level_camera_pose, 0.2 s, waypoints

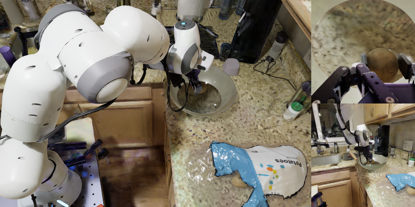R 172 792 681, 22 98 4, -29 3 96, 53. Camera 863, 0 80 60, 100 0 0
R543698420522598504471503596053

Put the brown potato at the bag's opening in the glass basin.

R545703424522597507471500596013
